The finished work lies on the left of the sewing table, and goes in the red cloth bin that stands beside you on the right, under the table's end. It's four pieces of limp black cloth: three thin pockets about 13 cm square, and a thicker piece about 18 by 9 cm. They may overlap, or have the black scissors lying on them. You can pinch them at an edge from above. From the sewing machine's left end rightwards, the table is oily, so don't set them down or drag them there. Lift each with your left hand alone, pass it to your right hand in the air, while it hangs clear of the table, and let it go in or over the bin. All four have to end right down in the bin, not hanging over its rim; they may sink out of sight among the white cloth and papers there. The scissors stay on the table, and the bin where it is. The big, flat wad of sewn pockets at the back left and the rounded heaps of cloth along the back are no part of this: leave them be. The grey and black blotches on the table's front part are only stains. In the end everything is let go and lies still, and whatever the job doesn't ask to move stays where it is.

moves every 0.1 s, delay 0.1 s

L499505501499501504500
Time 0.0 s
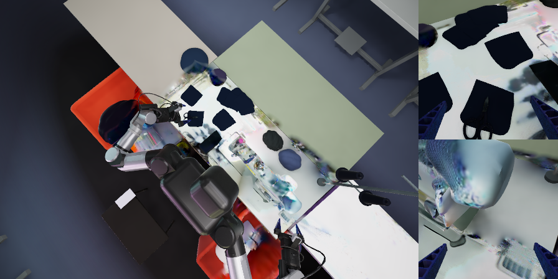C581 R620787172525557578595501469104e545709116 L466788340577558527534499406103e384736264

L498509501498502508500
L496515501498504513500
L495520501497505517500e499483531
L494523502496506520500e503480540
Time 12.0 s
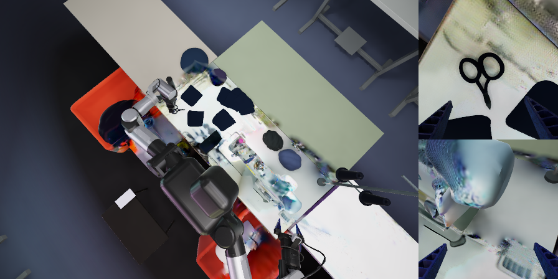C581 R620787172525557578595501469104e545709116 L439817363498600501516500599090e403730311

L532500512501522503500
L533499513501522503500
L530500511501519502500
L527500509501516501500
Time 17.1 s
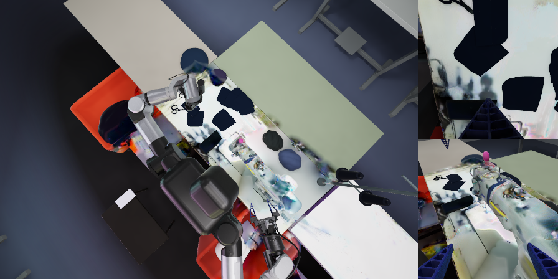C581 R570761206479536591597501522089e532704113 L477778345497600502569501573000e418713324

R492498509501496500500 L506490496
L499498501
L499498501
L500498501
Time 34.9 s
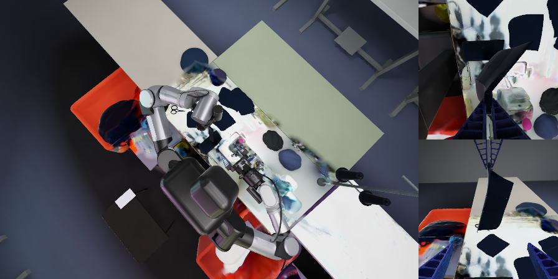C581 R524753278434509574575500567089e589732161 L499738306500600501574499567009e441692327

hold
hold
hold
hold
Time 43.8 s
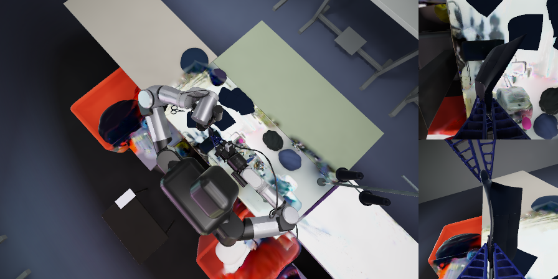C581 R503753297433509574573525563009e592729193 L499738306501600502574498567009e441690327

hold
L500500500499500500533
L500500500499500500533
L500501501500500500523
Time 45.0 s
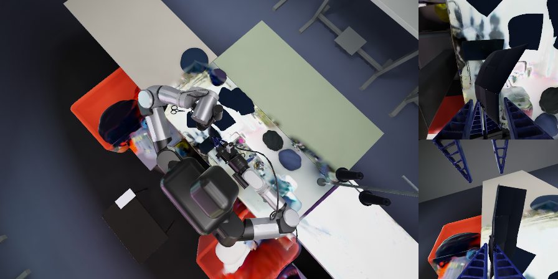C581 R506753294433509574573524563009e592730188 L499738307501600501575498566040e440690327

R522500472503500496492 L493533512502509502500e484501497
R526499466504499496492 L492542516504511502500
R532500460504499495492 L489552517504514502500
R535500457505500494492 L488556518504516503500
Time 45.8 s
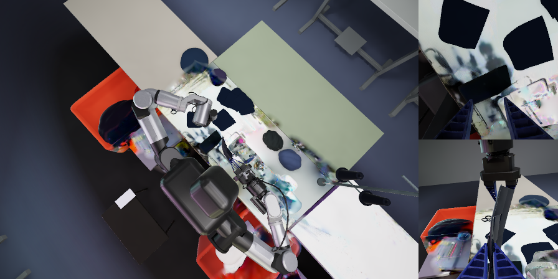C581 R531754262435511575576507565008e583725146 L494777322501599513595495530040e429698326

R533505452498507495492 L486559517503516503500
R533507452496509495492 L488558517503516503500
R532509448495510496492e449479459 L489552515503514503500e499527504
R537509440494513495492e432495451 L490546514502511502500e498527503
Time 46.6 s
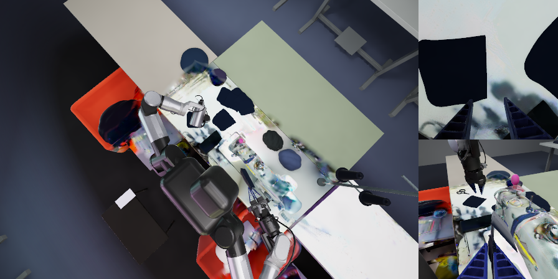C581 R557759222462528588592503539008e545707116 L487815335504597522600498492040e428713328

R521516447489515499492 L499507503
R518519446489515499492 L499503500
R514521446488516500492
R511523446488516501492
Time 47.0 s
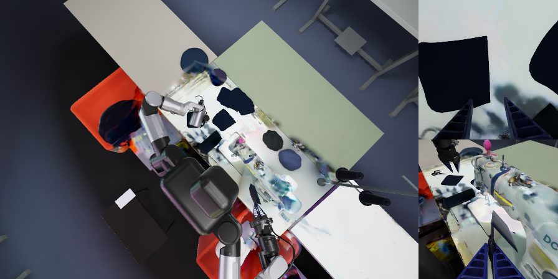C581 R566766200483542589599505516008e525702114 L486817336504597522599498489040e428714329

R507524446488515502492
R505526446488515502492
R502527446488515503492
R500528446487515504492
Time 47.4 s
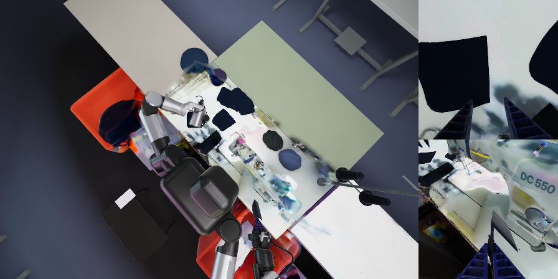C581 R569776178502557582599508492008e513697116 L486817336504597522599498489040e428714329

R499528447487515504492
R498528447487515504492
R498528447487515504492
R498528447488515503492
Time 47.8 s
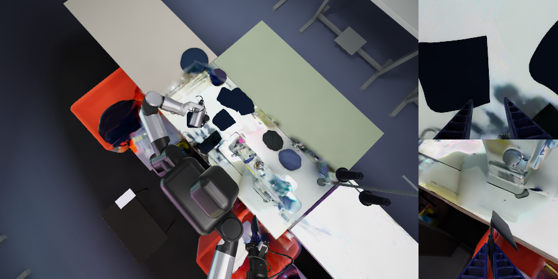C581 R569788156515571568595510469008e508693118 L486817336504597522599498489040e428714329

R498528447488515503492
R497528446488515504492
R497526451489513504492
R497523456489512504492
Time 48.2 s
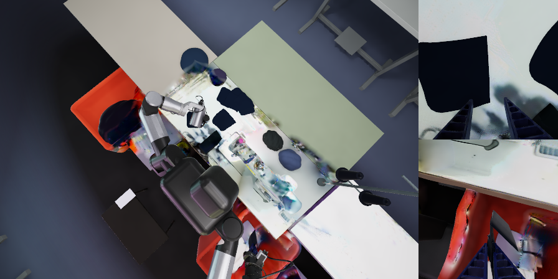C581 R569800134525583551585506448008e508693118 L486817336504597522599498489040e428714329

R498519464491510503492
R498516469493508502492
R499513476494506502492
R499511481495505502492
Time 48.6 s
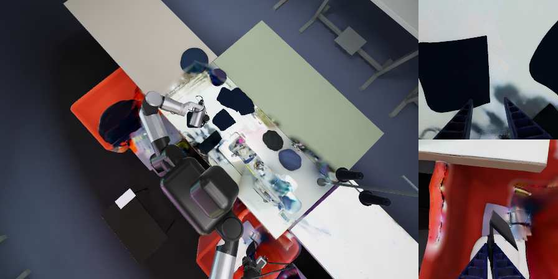C581 R569807119528589536576502435008e510694117 L486817336504597522599498489040e428714329

R499507487497503501492
R499505491498502501492
R499503495
R499501498
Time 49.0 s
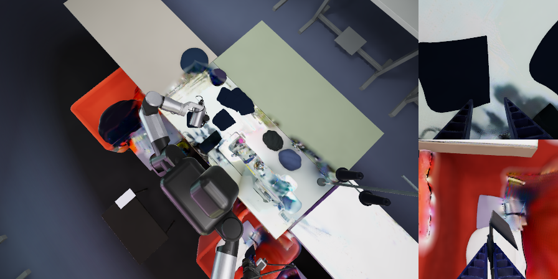C581 R568810114528591531573501432008e512694117 L486817336504597522599498489040e428714329

hold
hold
hold
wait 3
R500500500500500500540 L498512499
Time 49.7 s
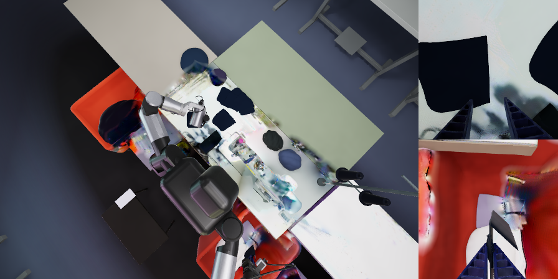C581 R568810114528591531573501432008e512694117 L486817336504597522599498489040e429715329

R500500500500500500540 L496525497
R500500500500500500540 L494532494
R500500500500500500540 L494531495500501501500
R500500500500500500537 L496524497
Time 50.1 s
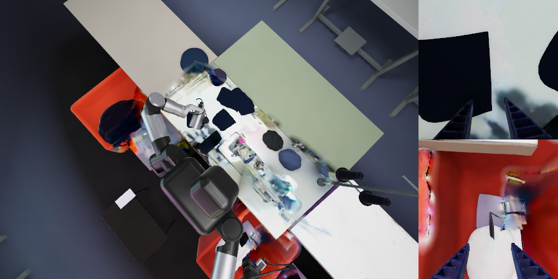C581 R568810114528591531573501432058e512694117 L486827335504597523599498489040e430720329

R500500500500500500521 L497518498
R500500500500500500507 L499512500
L498508500
L499504500
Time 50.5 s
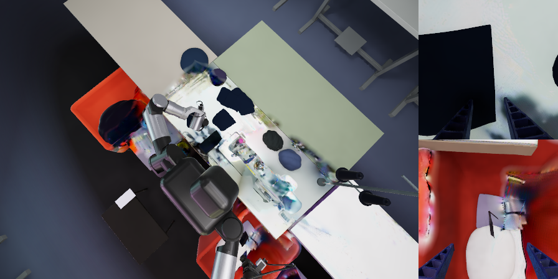C581 R568810114528591531573501432087e512694117 L485833335504597523599499488040e431724329

L499502499
L499502499
L498502499
L498502499
L498502499
L498502499
L498501499
L498501499
L498502499
L498502499
L498501499
L498502499
L498502499499500500460
L498501499499500500460
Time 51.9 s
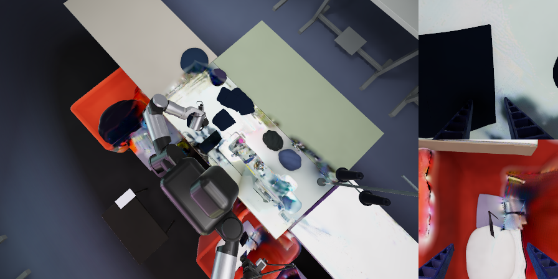C581 R568810114528591531573501432087e512694117 L485834335504597523599499489033e431724329

L499502497499500500475
L497502498500500501494
L497502498500500500494
L497502498499500500494
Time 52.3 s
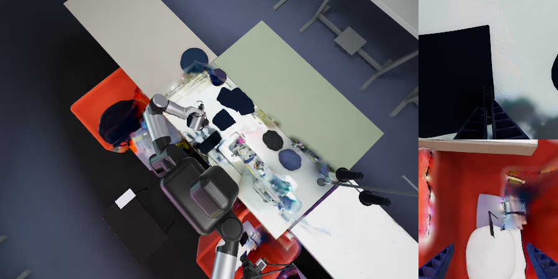C581 R568810114528591531573501432087e512694117 L486834335505597523599498488007e431724329

L497501498
L497501498
L498501498
L498501498
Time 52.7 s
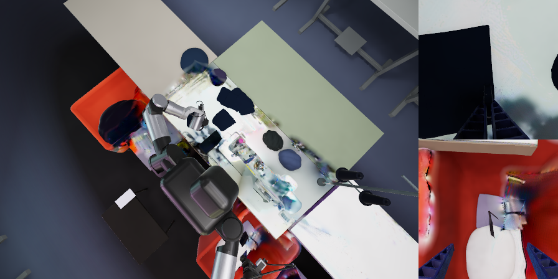C581 R568810114528591531573501432087e511694117 L486834335505597523599498488007e431724329

L498501498
L498501498
L498501498
L498501498
L498501498
L498501498
L498501498
L498501498
L498501498
R501495510502497499500 L497496498
R501489520505494498500 L497492498499499501494
R501482534508491497500 L498483499499498500494
R501477543510489497500 L501475501
R502472552512486497500 L500469502500498499494
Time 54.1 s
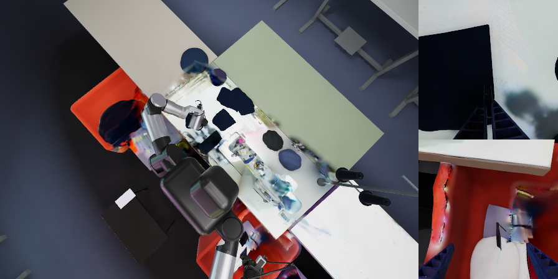C581 R568805124527587541580504440087e509693117 L483830334503598521600499491007e430721329

R502469557513484496500 L500466500500497499494
R502469559514483496500 L501465501500497498494
R502469558514484496500 L501465500500497498494
R503468558514484495500 L500464501500497499494
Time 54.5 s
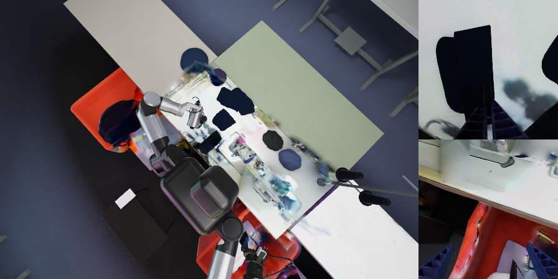C581 R568792148518576563592510462087e508693118 L482817334502598520600499496007e426712327

R502468559514483496500 L501465500500497499494
R501469559514483496500 L502465500500497498494
R500469559514483496500 L503465498499497498494
R498469560514483496500 L504463497499495498494
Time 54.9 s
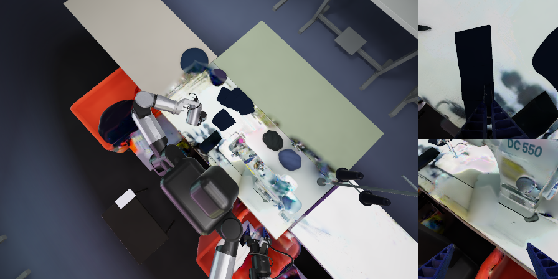C581 R569779172505560579599509487087e512696116 L480803333501598518600498502007e422703325

R496470560513483497500 L505461495499494498494
R491472560513483498500 L507458493499493498494
R488474561513482498500 L510457491499491498494
R484477560513482499500 L514453487499489498494
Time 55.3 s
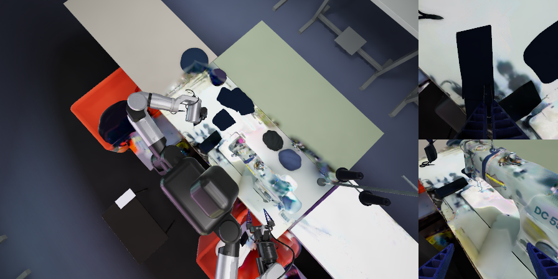C581 R567767197486544588599505513087e523700114 L481787330500599515599498514007e420697322

R480479560512483501500 L516451484498487498494
R475482559511483502500 L520451482497487497494
R470485557510483503500 L521452481497486497494
R467488555509483503500 L521452480497485497494e522508511
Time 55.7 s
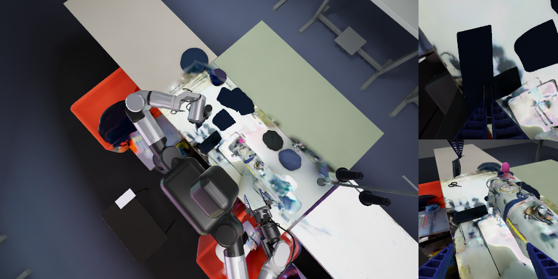C581 R558760222463529588593502538087e544706116 L487768321498600510594498535007e423695323

R465490554508483504500 L521453479497485497494e526507512
R464492554507485504500 L520458480497487497494
R464493553506486503500 L518460482498488497494
R463495555505488503500e542551541 L515466485498490497494
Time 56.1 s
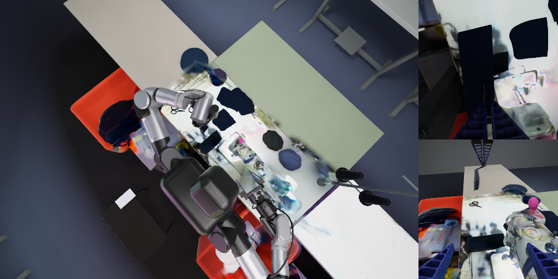C581 R545755243444517581582501557087e569708129 L494750313498600504584499555007e434696327

R458493566506487503500e541573551 L513471487498492497494
R454493572506489502500e542570562 L510478490499493498494e508485496
R450493573505490501500e541556572 L508482493499495498494e504483495
R454493560503492501500e533536567 L505488496499496499494
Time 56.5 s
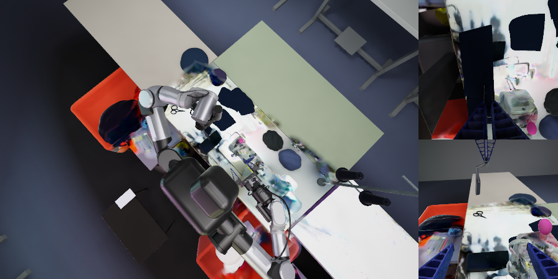C581 R536755261438511577578501563087e580724141 L498740307500600501576499565007e440693327

R466495543502495500500e522518552 L504491497
R483498522 L502495498
R493500512 L501497499e494490495
R496500506 Le493491495
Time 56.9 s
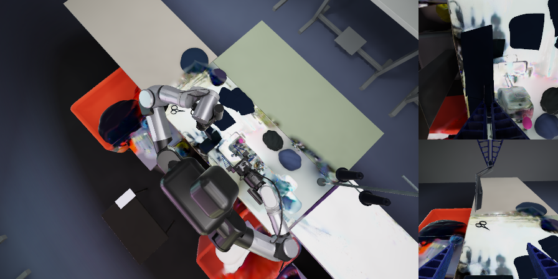C581 R525753276433509574574500567087e588732159 L499737306500600500575500567007e441690327

R499500502
hold
hold
hold
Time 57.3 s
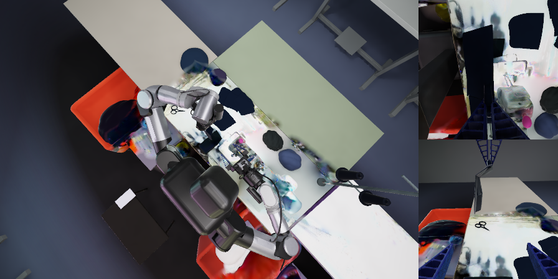C581 R525753277434509574574500567087e588732161 L499737306500600501575499567007e440689326

hold
hold
R490499505496500504500
R480499509493501508500
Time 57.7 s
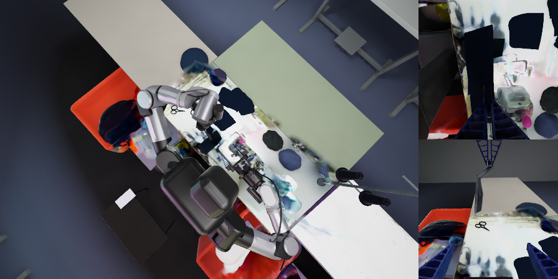C581 R524753278434509574575502566087e589732163 L499737306500600501575499567007e440688326

R463499517490501513500
R452500525486501516500
R456500526490499511500
R466501526494499506500
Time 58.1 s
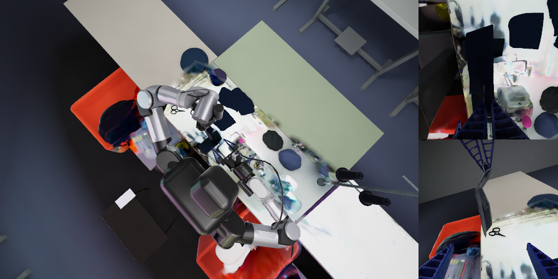C581 R509753287434508574574526562087e592731178 L499737306501600501575499567007e440688326

R480502521496500503500
R487501514498500501500
R495501507
R498500501
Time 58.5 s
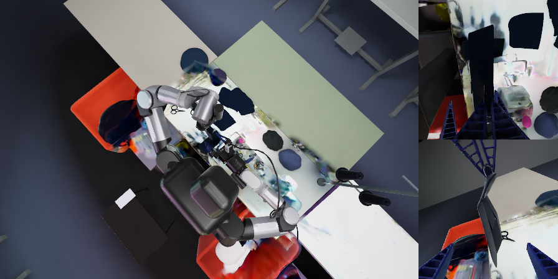C581 R501753294433509574572533561087e592729192 L499737306501600501575499567007e440688326

hold
hold
R500501500500500500460
R500501500500500500460
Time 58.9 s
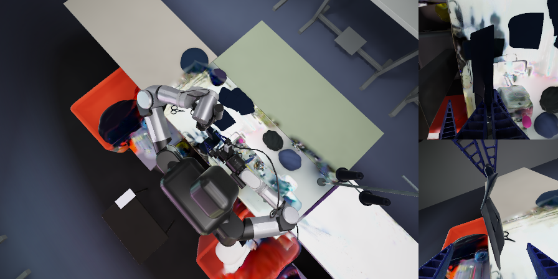C581 R501753295433509574572533561080e592729193 L499737306501600501575499567007e440688326

R501500500500500500460
R501500500500500500460
R500500500500500500460
R500500501500500500474
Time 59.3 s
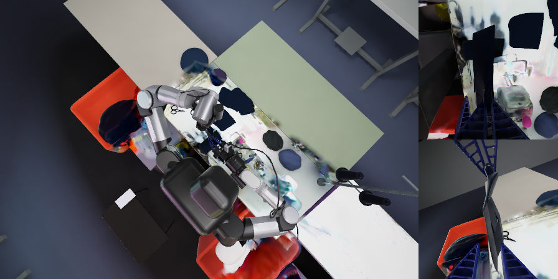C581 R501753295433509574572533561018e592729193 L499737306501600501575499567007e440688326

R500500501500500500491
R500500500500500500491
R500500500500500500491
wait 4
L500500500500500500534
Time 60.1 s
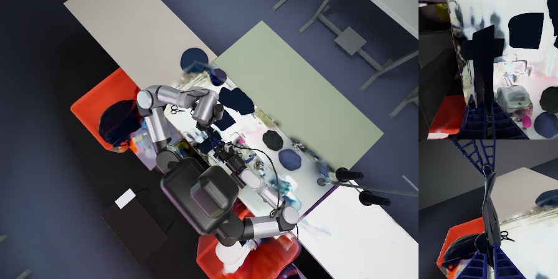C581 R501753295433509574572533561009e592729193 L499737306501600501575499567007e440688326

L500500500500500500534
L500500500500500500524
L500500500500500500505
hold
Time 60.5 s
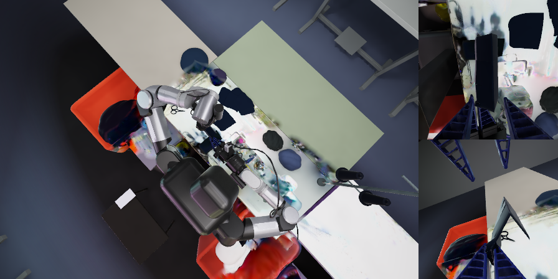C581 R501753295433509574572533561009e592729193 L499737306501600501575499567039e440688326

hold
hold
R504500495
R508500490501500499491
